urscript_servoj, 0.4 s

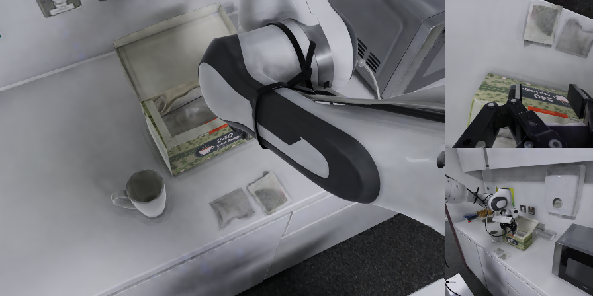R joints -5 -5 6 -120 2 116 -20, 526 16 172, 1 0 -100, -35 94 -1, 58. Camera 178 233 785, 46 -20 -86, -40 -92 0
servoj([-0.0936, -0.0935, 0.1116, -2.0993, 0.0348, 2.0191, -0.3559])
rq_move(87)

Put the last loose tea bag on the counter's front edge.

servoj([-0.0911, 0.1173, 0.1126, -1.8173, 0.0048, 1.9310, -0.5916])
rq_move(136)
